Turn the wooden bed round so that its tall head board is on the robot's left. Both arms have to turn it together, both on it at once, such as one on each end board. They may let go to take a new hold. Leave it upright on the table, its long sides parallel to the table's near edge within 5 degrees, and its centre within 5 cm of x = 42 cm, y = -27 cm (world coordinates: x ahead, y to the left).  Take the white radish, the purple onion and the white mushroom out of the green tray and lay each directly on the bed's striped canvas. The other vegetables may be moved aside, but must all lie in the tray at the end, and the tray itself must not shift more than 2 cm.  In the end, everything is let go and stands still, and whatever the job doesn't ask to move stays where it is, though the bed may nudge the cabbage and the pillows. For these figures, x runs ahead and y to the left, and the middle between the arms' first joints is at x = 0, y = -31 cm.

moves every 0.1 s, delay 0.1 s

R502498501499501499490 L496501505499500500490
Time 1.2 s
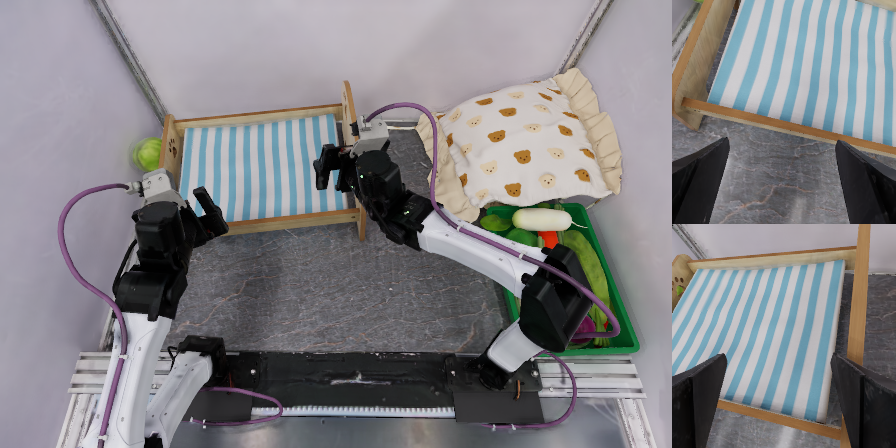C560 R499668387460513591590526536086 L423674360481539590593477530086

R504497501499501498490 L492502509499501501490
R507493503498502496492 L485503518497502502493
R509486505498503496500 L479502526497503503500
R512478507497505494500 L473499537498506503500
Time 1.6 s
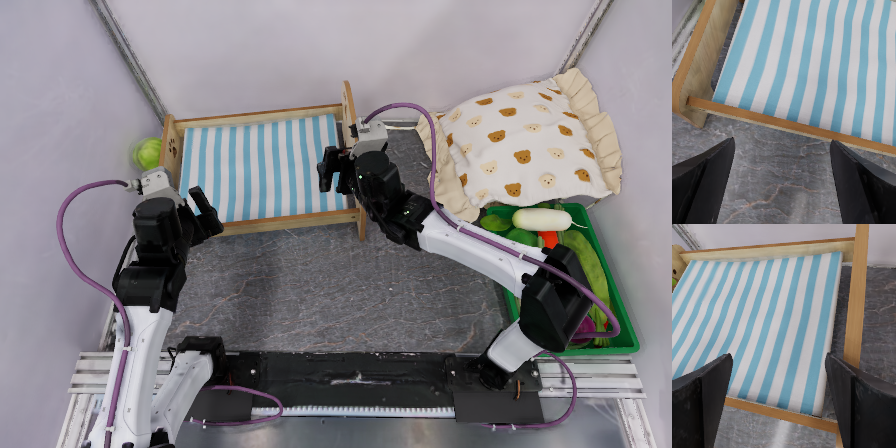C560 R500670387461519590591524535076 L418679362479546586592480533076

R515474509497506493500 L469493546500508504500
R519480510496508491500 L465487557502510505500
R522489510494509488500 L462485565503512507500
R523499509493510486500 L462489572503513507500
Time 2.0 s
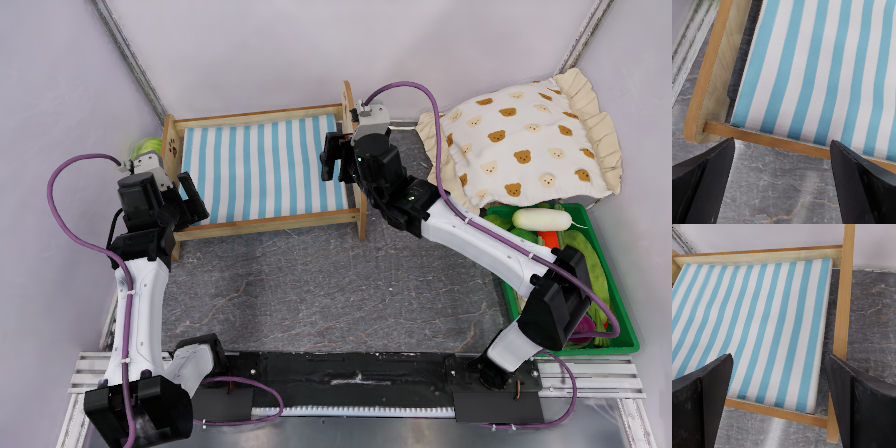C560 R503662388465523591593521530076 L407687376481557580593484532076

R523504509493510485500 L460489575504512508500
R522512507493509485500 L462492577504511508500
R521517507493509485500 L463495578504509508500
R519524508494510486500 L464497578504508507500
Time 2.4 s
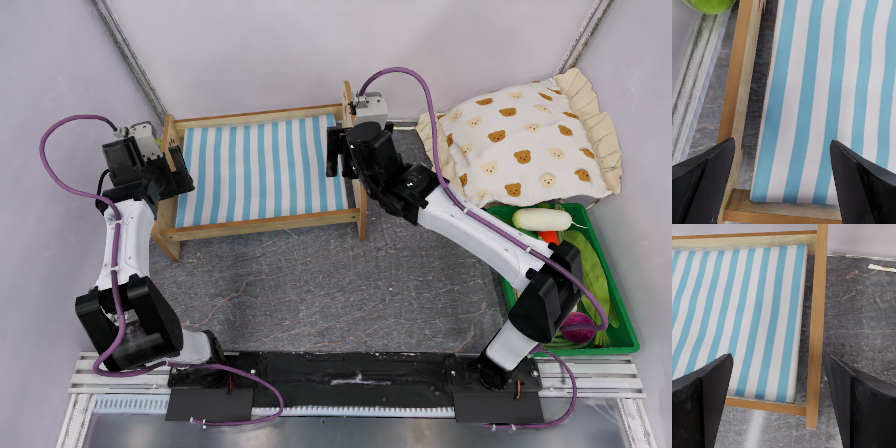C560 R507666390475535590597511523076 L397692398487561578596489525076

R517527508495510486500 L463500578504507507500
R514526509497508490500 L464504575503507507500
R512524509499506493500 L466508572502507507500
R510522509501505496500 L472514562502505505500
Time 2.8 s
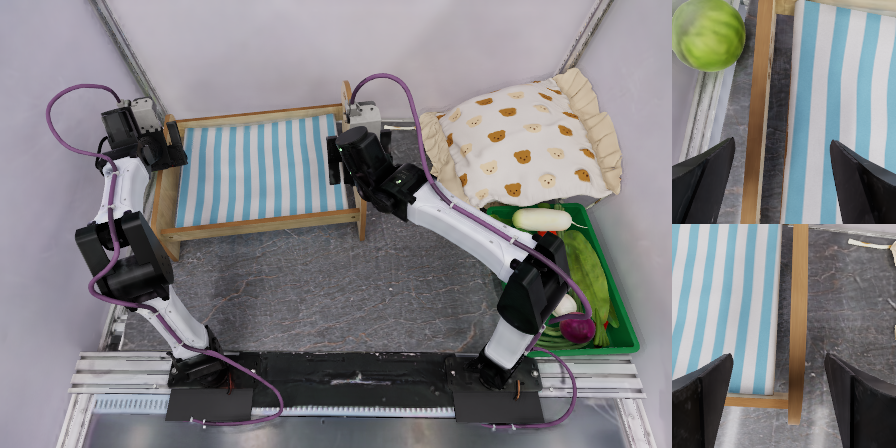C560 R509675391483543589598502518076 L387699422489562578598494519076

R509523509502504497500 L478519552502504504500
R506518510503504498500 L486521537501502502500
R504513511503504499500 L490517532502502502500
R503507511504503500500 L493508526504502502500
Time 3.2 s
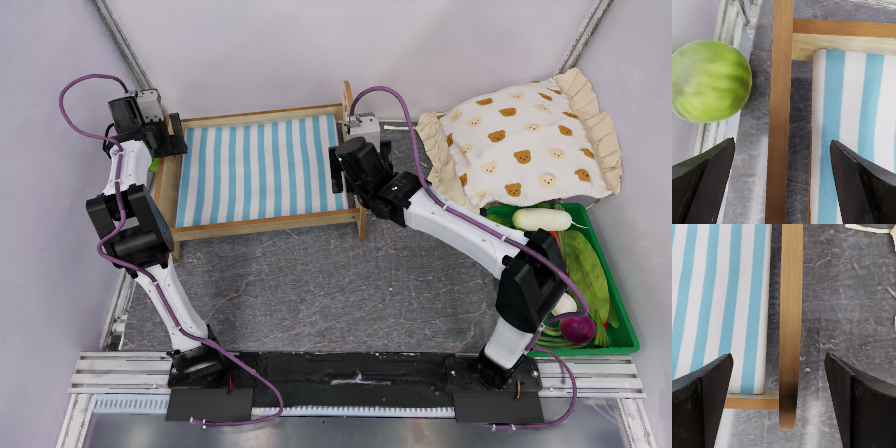C560 R510683391485545588599500516076 L383710435490564576598495517076

R504505511504503500500 L495503522504502503500
R505502509503503499500 L495503515503501503500
R505499508503503499500 L496503510502501502500
R504498507503503499500 L496503507
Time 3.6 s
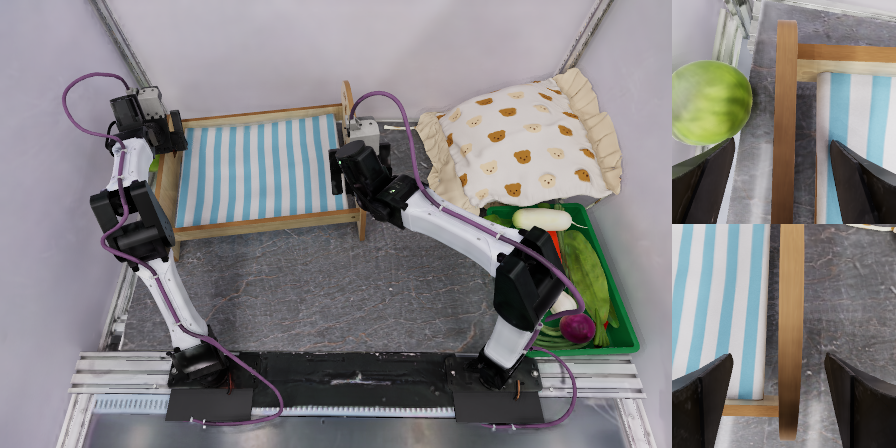C560 R510685392486545588599500516076 L382709439490561579599495516076

R504497507503503499500 L496503505
R504497507503503499500 L496504505
R505497507503503499500 L497503506
R504498506502502499500 L497504505
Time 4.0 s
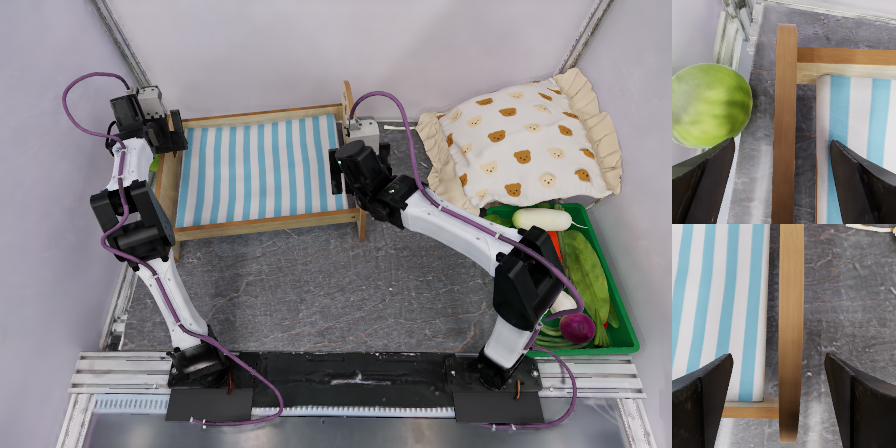C560 R510685392486544589599500515076 L382709439490560579599496515076

R503497504 L498504502
R502498502 L499504500
L499504498
L499504498
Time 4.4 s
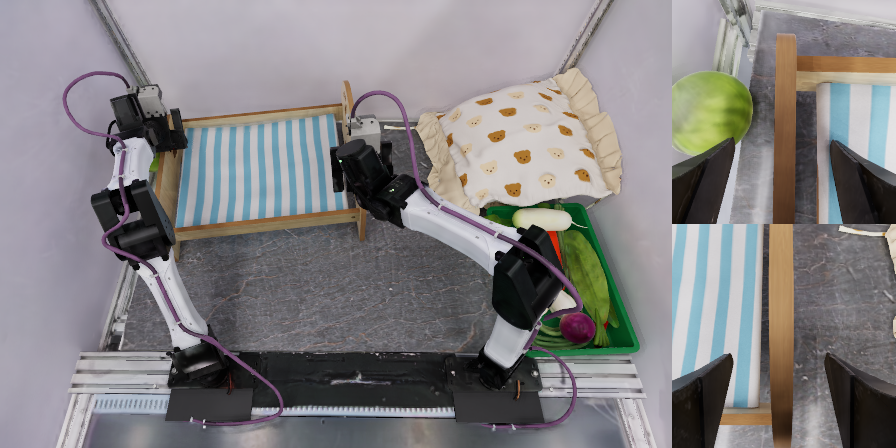C560 R512685393488543590599499514076 L381709440491560580599496515076

L499504498
L499504499
L499504498
L499504499
L499504498
L499503499
L499504498
L499503499
L499503499
L499503499
R499499500500500500460 L499503499499499501460
R499499500500500500460 L499503499499499501460
R500499500500500500460 L498504497498499501460
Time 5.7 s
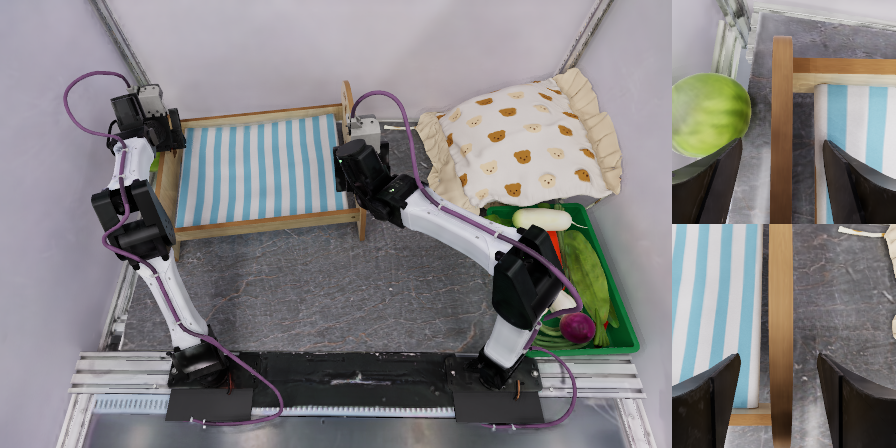C560 R512685393488543590599499514038 L383709442491559581599496513039

R499499500500500500462 L495505495498498500461
R499499500500500500467 L498502496499499499466
R499499500500500500486 L499502496499500498484
R497499500500499500488 L501500496499501498488
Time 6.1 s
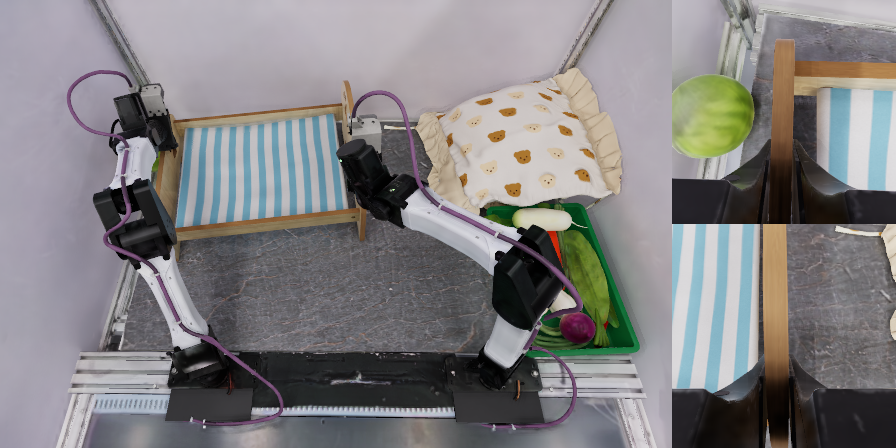C560 R512685393489543590599499512013 L381709441488559580599498516012

R497499500500499500488 L501500496499501498488
R498499500500499500488 L501500496499501498488
R498486500 L501487496499501498490
R498472500 L501473496499501498490
R505464501501497500490 L504465487499499498490
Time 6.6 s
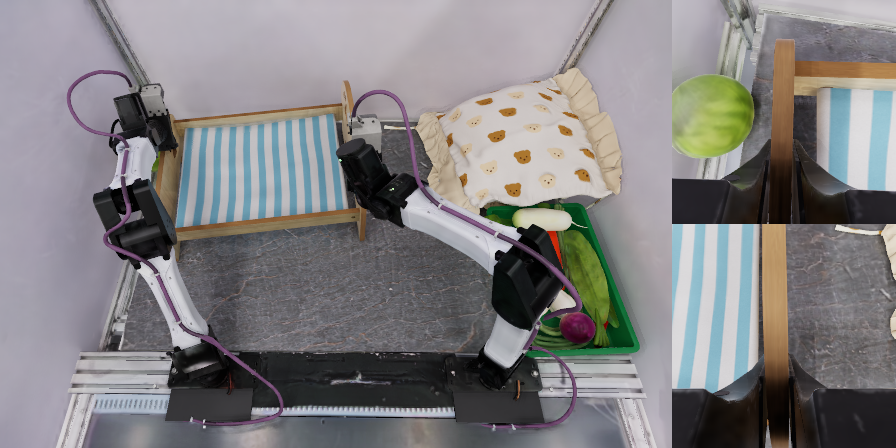C560 R512685393490545589599499511013 L381709441488560579599498516012

R512456502503494500490 L508456479500497499490
R522458503505490501490 L514457466501494499490
R528459504506488501490 L519458454502491499490
R526458503508489501490 L519458460503492500490
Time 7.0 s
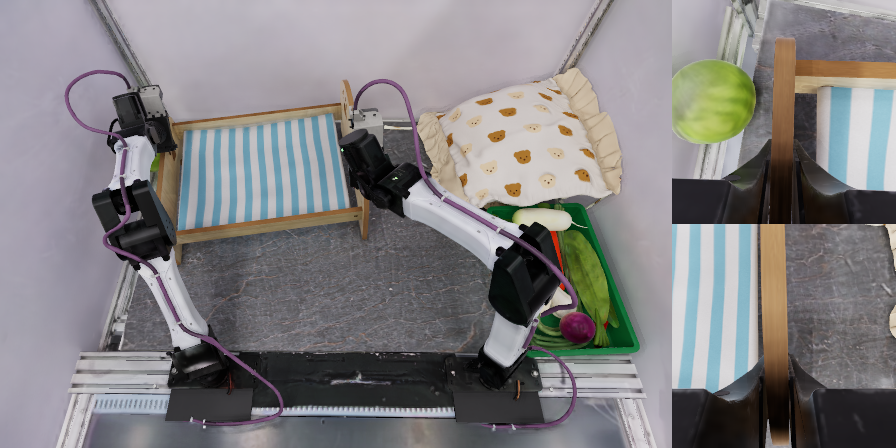C560 R515685395485551585598499517013 L381710434484564575597498522012

R528458503510489502490 L521457463506492500490
R529458506512489503490 L523456468508493501490
R530458509513489504490 L525456466509492502490
R530457511513488504490 L526456463509491502490
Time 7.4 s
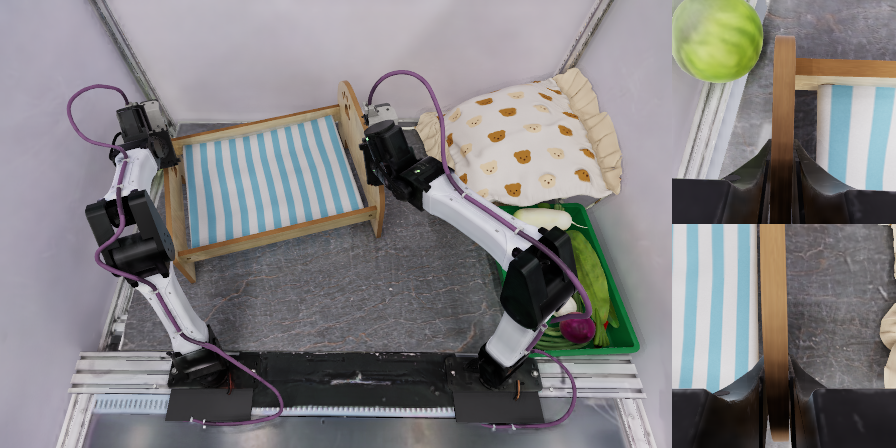C560 R522685396476554580596500529012 L385710420477568570594498533012

R528457514514488505490 L525455465511490503490
R527457517515488506490 L525455465512490504490
R520457514515491506490 L519455477512493504490
R517457516515491507490 L518454477512493504490
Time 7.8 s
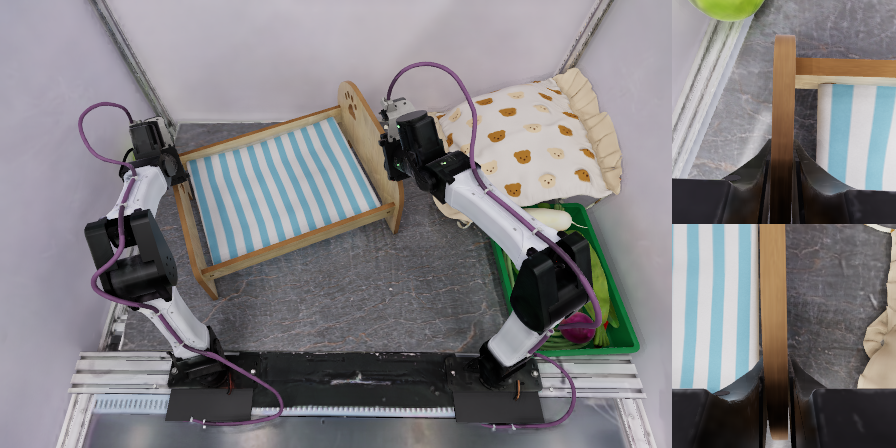C560 R530685399466556576591501541012 L391710407469569565590498544012

R515457518515490507490 L517454476512492505490
R516457521515489508490 L520454468512490505490
R512457519515491508490 L515454475512492506490
R507456522515490508490 L513454474512491506490
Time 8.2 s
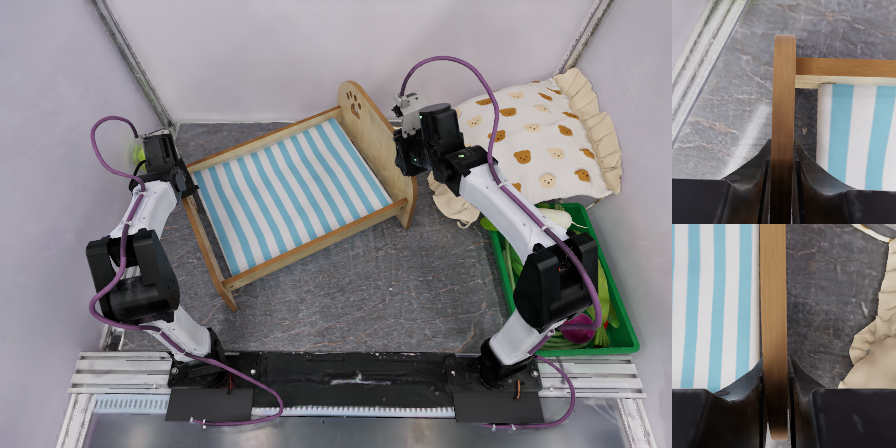C560 R536685401459556572587501549012 L397710396463570562585499552012

R504456526515489509490 L513456472512490506490
R505456530514487509490 L515457466512487507490
R503456534514485509490 L517456463512486507490
R501456535514485510490 L517457463512485507490
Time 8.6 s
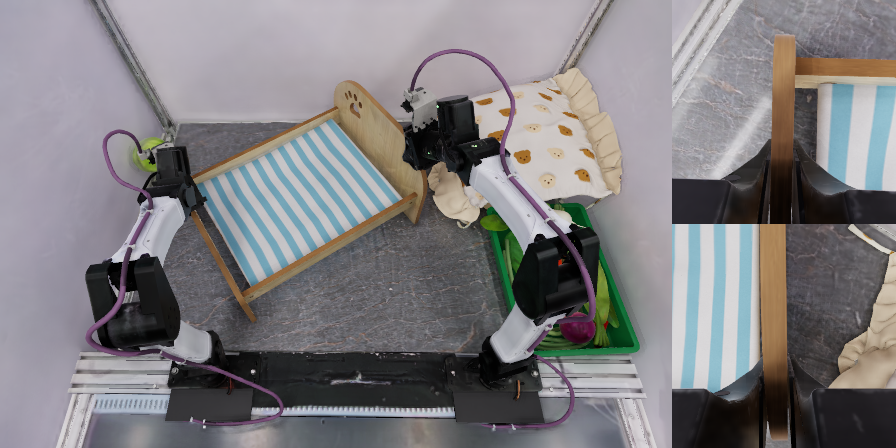C560 R539685406450556566581502559012 L402708385456569557579500561012

R497457532514486510490 L514460468511486507490
R494457532514486510490 L514463467511486507490
R491457533513485510490 L515466465511485506490
R490457527513488509490 L510468473510488506490
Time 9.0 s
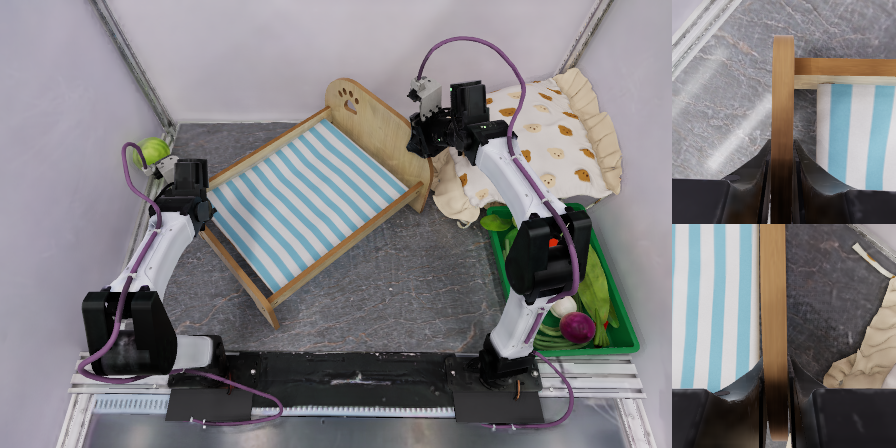C560 R541685414440554559572504569012 L407706374447568551570501571012

R487458525512488509490 L509469474510488506490
R486458523512489509490 L509471475509488505490
R486458523512489509490 L509472476509488505490
R485458521511489510490 L507471478509489505490
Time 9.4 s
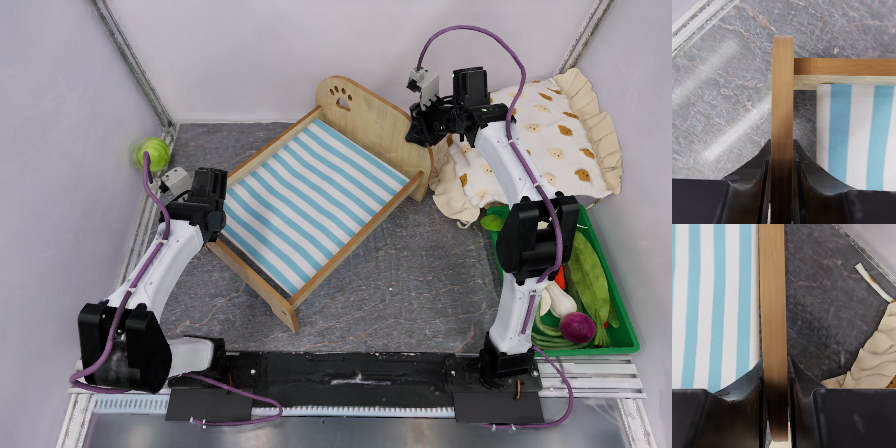C560 R539685421434553553564504577013 L411705366440566545562502578012

R486465513511493509490 L502478485509493505490
R487472508510495509490 L498484491509495505490
R489478504510497509490 L495489495508498505490
R490482504510497509490 L494492497508498505490
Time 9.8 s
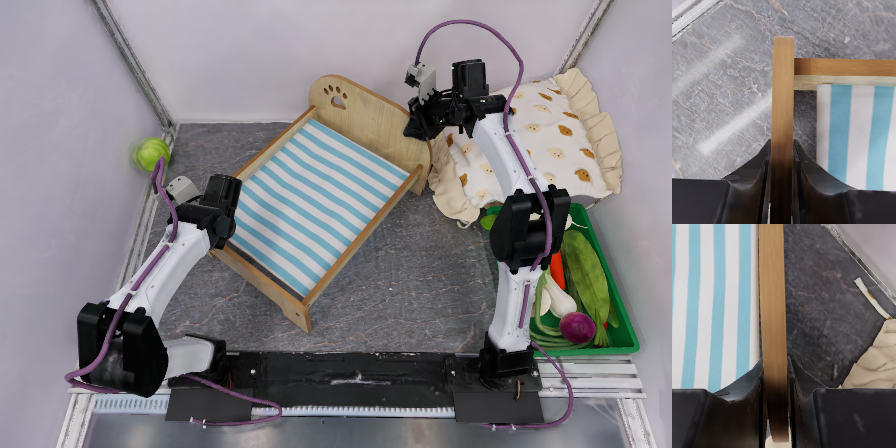C560 R538685424431552550560503580013 L413706362438566543557501582012

R490486503508498509490 L494492498507499505490
R492488502507499508490 L494490499507500506490
R493492502505500508490 L494490499506500506490
R494495500504500507490 L494490499505501506490
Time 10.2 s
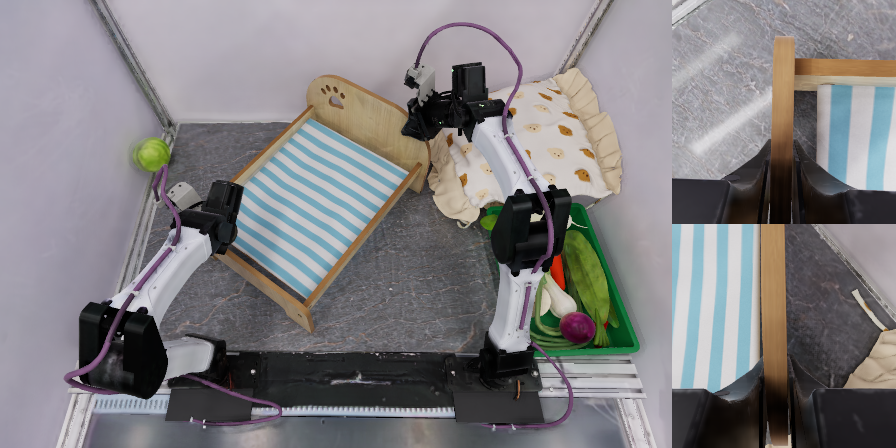C560 R537684425429548551559500581012 L413709362438565543556499583012

R495498500503500507490 L494492499505501506490
R495501500502500506490 L494494499504501506490
R496500500501501505490 L494494498504501506490
R496500500501501504490 L495494498503501505490
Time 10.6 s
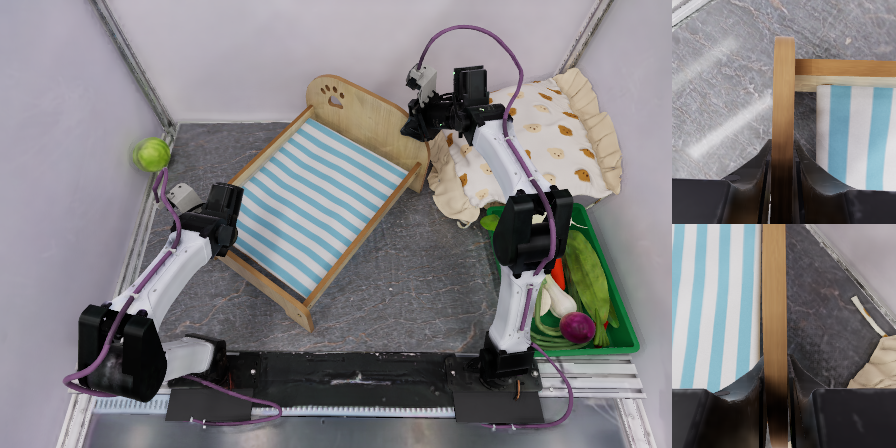C560 R537684425427545552558500581012 L413709363437564545556498582012

R497501499500501504490 L496495497502501505490
R497500499500501504490 L496495497502500504490
R498501499500501503490 L496495497502500504490
R497500499500501503490 L496495497502500504490
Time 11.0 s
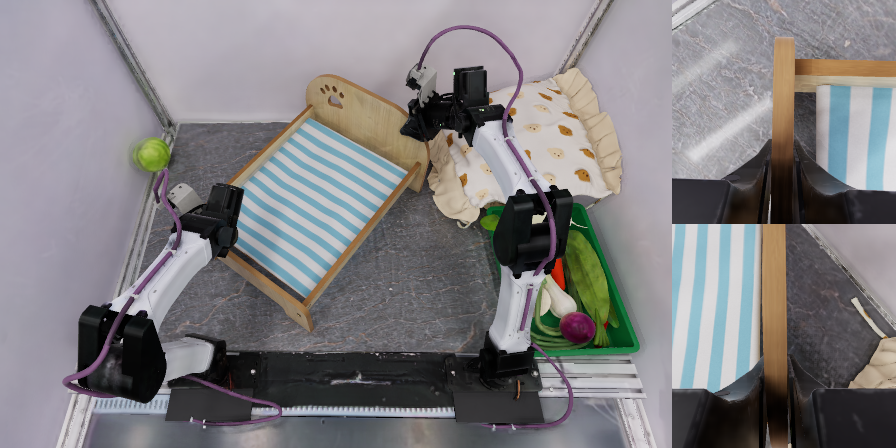C560 R537684425427544552558500581012 L413709363437563545557497582012

R497501499500501503490 L496495497502500504490
R498501499500501503490 L496495497502500504490
R499501499500501503490 L496495497502500504490
L496495497502500504490
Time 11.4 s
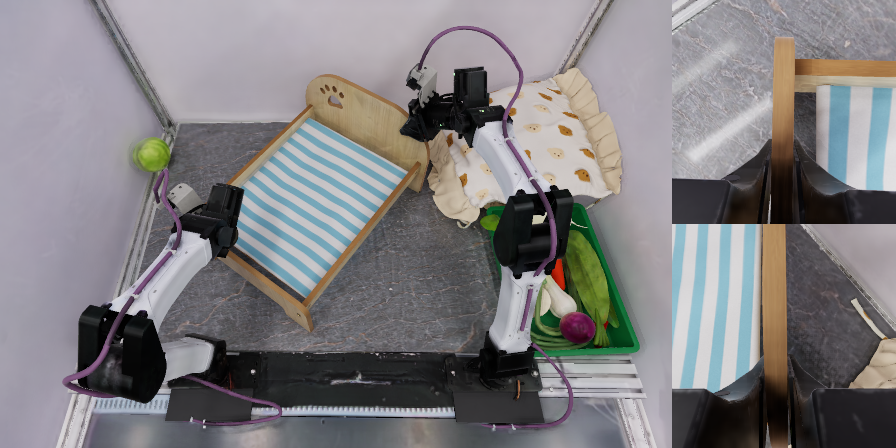C560 R537684425427543553558500581012 L412709363437563545557497582012

L496495497502500504490
R498501499 L496495497501500504490
R498500499499501502540 L497495497501500503540
R499501499499501502540 L497495497500500502540
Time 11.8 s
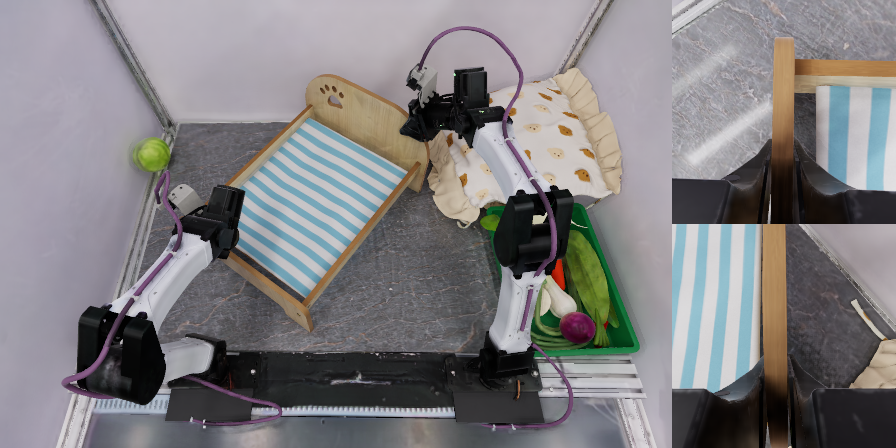C560 R537684425427543553558500581016 L412709363436561546557498582016

R499501499499501502540 L497495497500500501540
R500503496498501501520 L503495502502500497519
R500502496498500501515 L505497504503500496515
R500499496499500500508 L506499505503500496508
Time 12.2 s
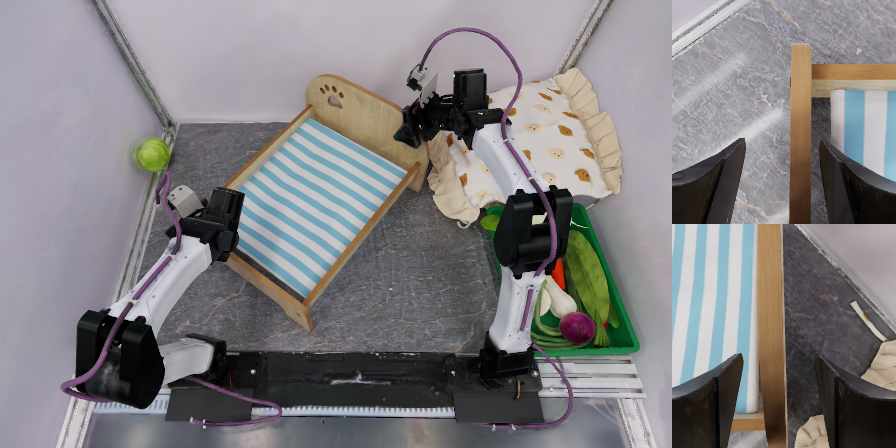C560 R536686426427542553559502580067 L410708361433559545557503582066

R500496497 L506499506503500496500
R499496497 L505499505503500496500
R500496498 L505499505502500496500
R501496498 L505499505502500496500
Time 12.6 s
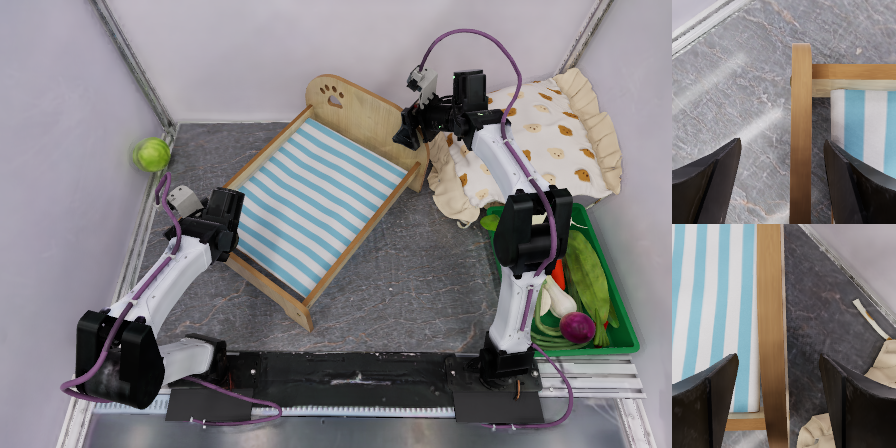C560 R536686426427542553560502580067 L410708361433559545557502582066

R501496498 L504498505502500497500
R500496498 L503498504
R500496498 L502498503
R500496498 L501499502
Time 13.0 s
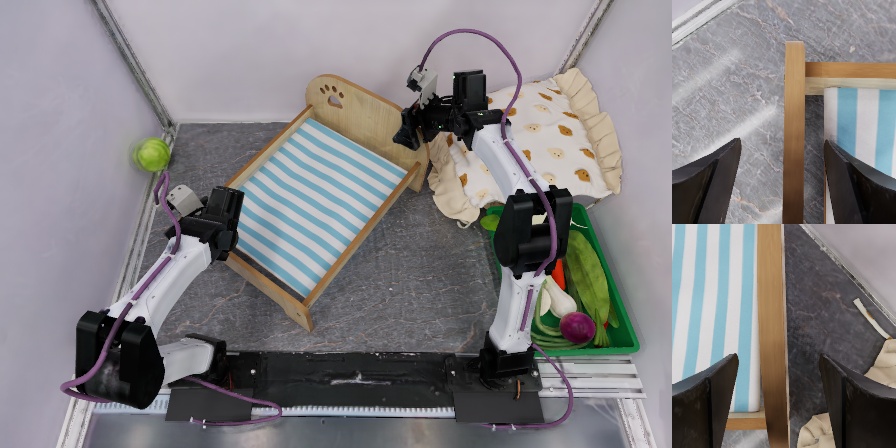C560 R536685425427542553560502580067 L411708362435560546557499582066

R501497499
R500498500
hold
hold
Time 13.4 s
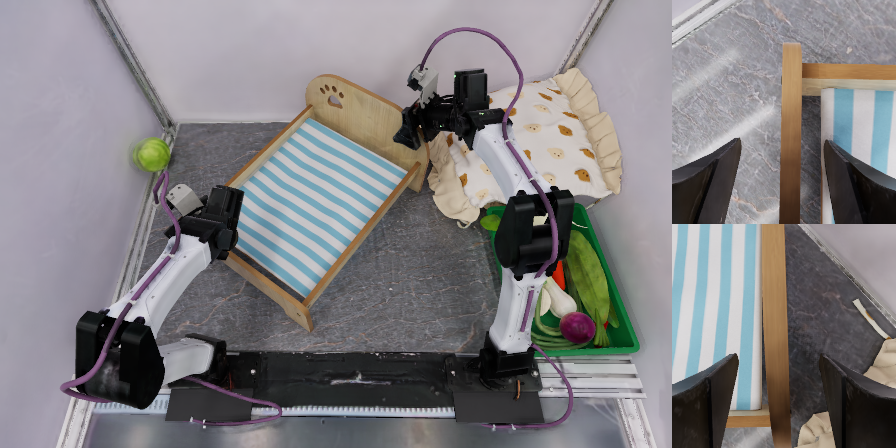C560 R536684425427542553560502580067 L411707362435560546557498582066

hold
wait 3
R501494500 L500494499
R502489500 L501487499500501500500
R504477498500501500500 L504475497500502501500
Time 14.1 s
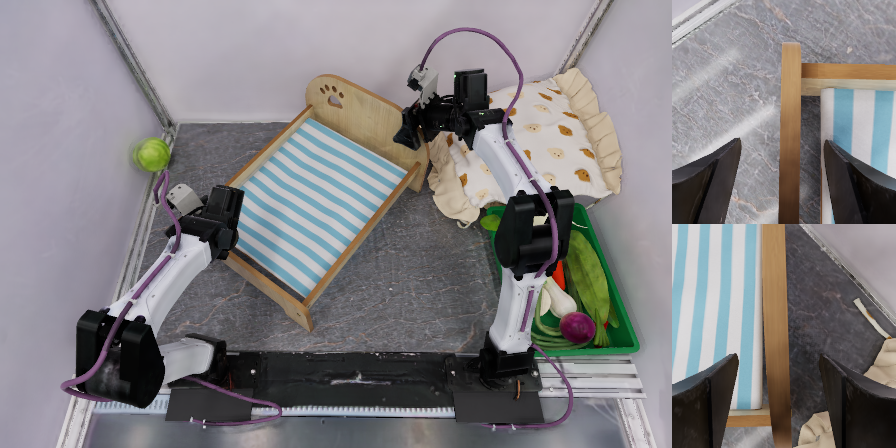C560 R537685424427543553560503580067 L412706363435560547557498582066

R505465498501502500500 L505467493499503501500
R506453495501503500500 L508456491498504501500
R507446491500505500500 L507450490498504501500
R506445484498511500500 L507457493498510502500
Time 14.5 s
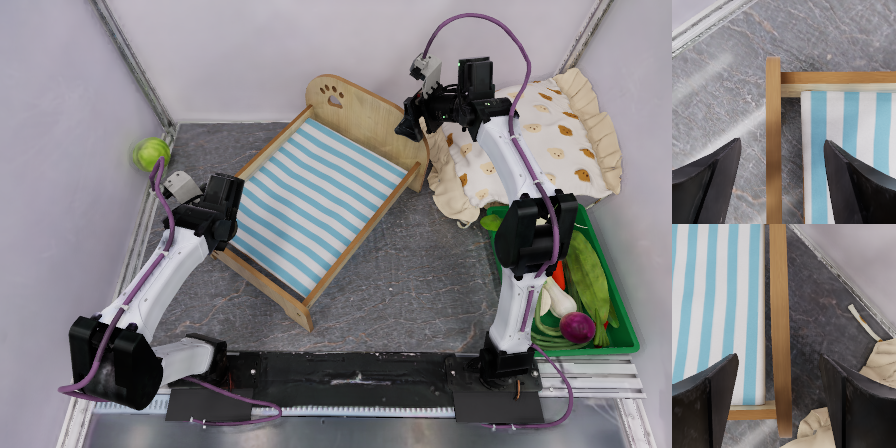C560 R537672424427541555560501580067 L415693365437559551560494580066

R505448478496518500500 L505470495496516502500
R500463471494525500500 L505487499495525503500
R494474468494530500500 L508492507496533503500
R488495466495533500500 L510497521499539502500
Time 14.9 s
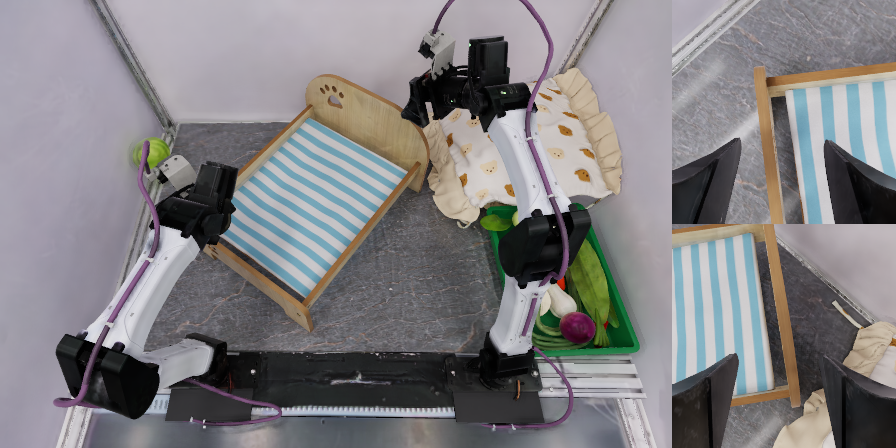C560 R538657416438542567574501568067 L418684366447559561573495568066

R489517468494535500500 L512506530500543503500
R494533477495539501500 L517514541500547503500
R498537487497543501500 L523515549502550503500
R499545489499546501500 L527515558504551502500
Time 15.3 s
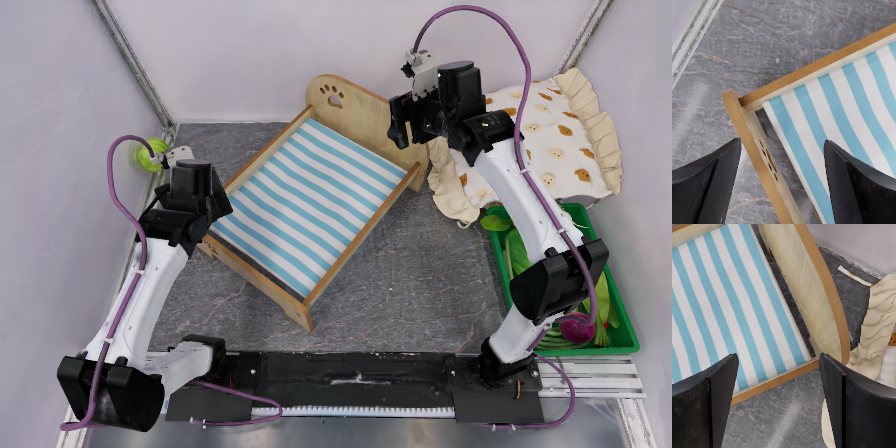C560 R533664401460550577589503545067 L421686375472560575593496538066

R499550487501548501500 L530515564505552501500
R499556482502549501500 L533516570506552501500
R499557480503550501500 L534511575508552500500
R501556480504550501500 L533501573512551499500
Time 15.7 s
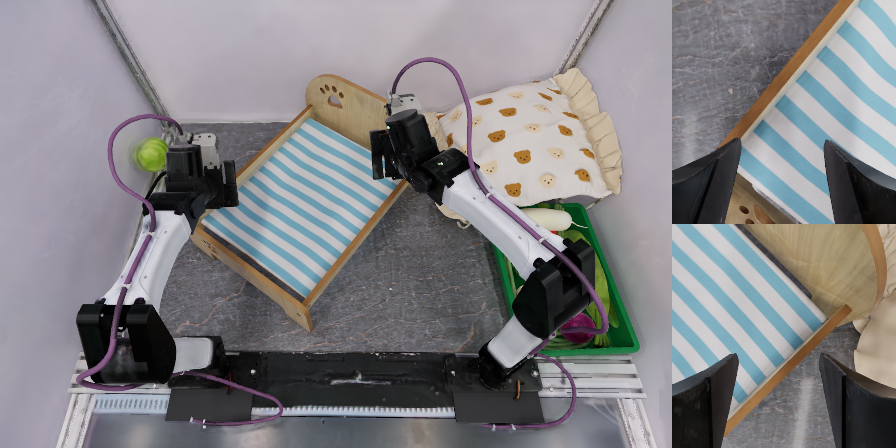C560 R529682391492555583600500509067 L430698393507565576600495495066

R501560480504550500500 L531497567514550498500
R504567479501547498500 L526503554513542498500
R507568476499543496500 L524510546512534498500
R508552479501537496500 L520519532510525498500
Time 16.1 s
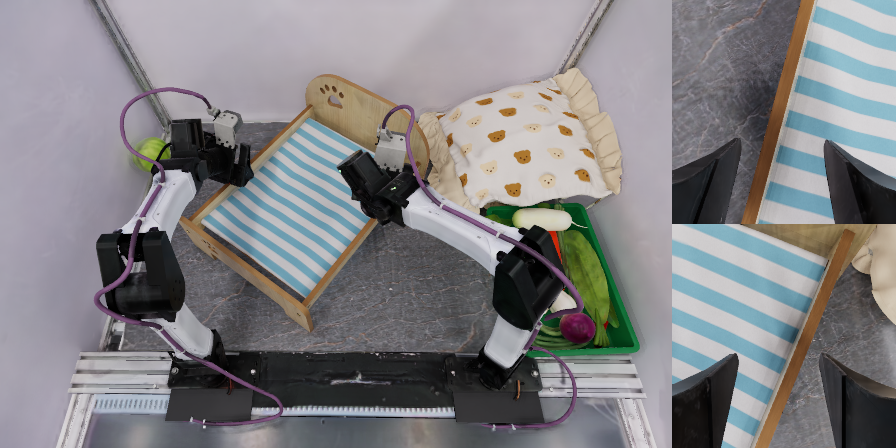C560 R526700382525557578595500470067 L439703411537561571591494458066

R508535483503532497500 L515522523508518498500
R509523487504525496500 L511516515508513498500
R510519489504520495500 L508511511508510498500
R511513492503513493500 L507503507508508498500
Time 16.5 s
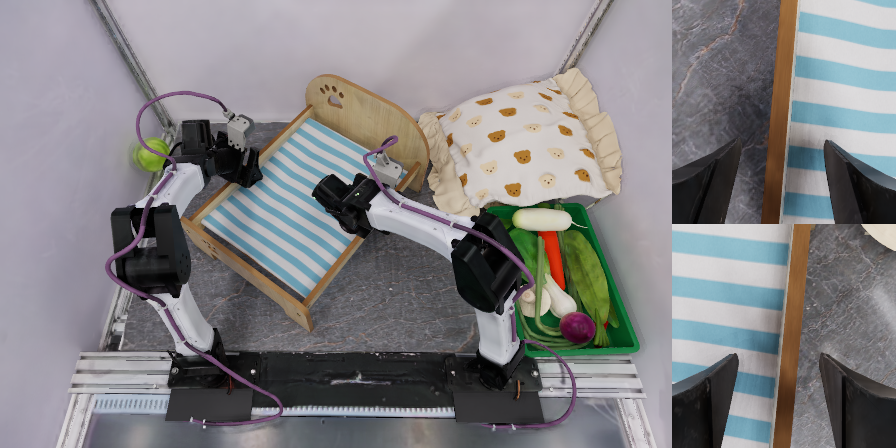C560 R525709376542558570585503447067 L442711416545559567585494448066

R510508495503508493500 L506500504506506498500
R509504498503505492500 L505501500504505498500
R507503500503503492500 L504503498503505498500
R506503501502502492500 L504504497502505498500
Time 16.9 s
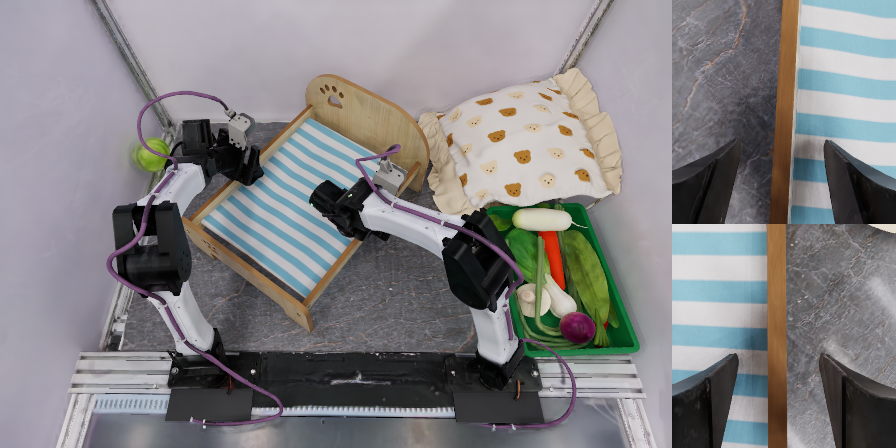C560 R526710375546558567581504441067 L443710417546556569584496446066

R505504501502501492500 L504504497502504498500
R505504501501500492500 L503505496501503498500
R504502500501500494500 L501503498
R504500500500500497500
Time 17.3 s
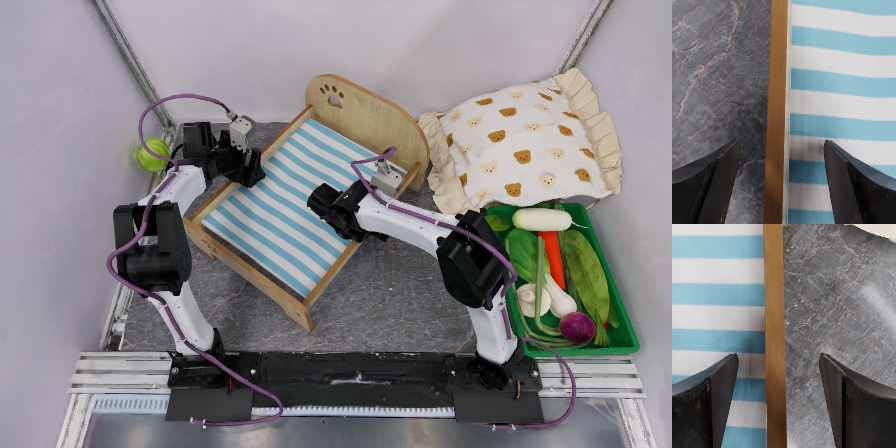C560 R526711375550554568581500441067 L444711416549555567582496443066

R503501500 L499498501
R502501500 L498499500
L498500500
L498500500
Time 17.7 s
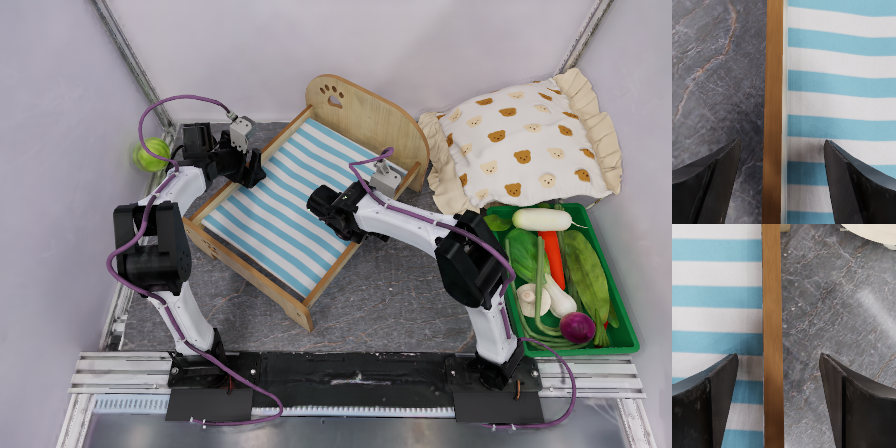C560 R527711375550553568581500441067 L444711417550554568582496443066

hold
hold
hold
R500501500500500500460 L499500499499500500460
R500501499500500500460 L499501499499500500460
